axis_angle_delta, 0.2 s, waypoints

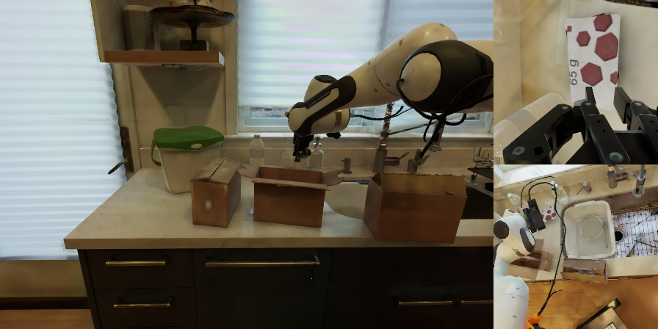R 788 -264 144, 48 -19 -85, -78 35 -52, 28. Camera 53 462 434, 79 -53 -30, -55 -83 0

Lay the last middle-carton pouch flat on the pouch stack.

position: -5.0 5.2 6.1; rotation: 0.34 0.47 -0.81 24.2; gripper: 2.7
